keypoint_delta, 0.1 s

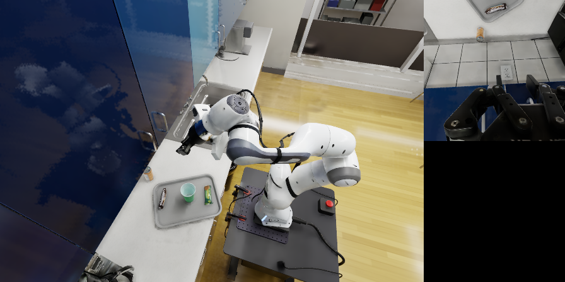R -121 663 529, -58 79 18, -32 -2 -95, 44. Camera 1287, 0 76 64, 100 0 0

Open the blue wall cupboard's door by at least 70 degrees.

R506445524475466524469468536
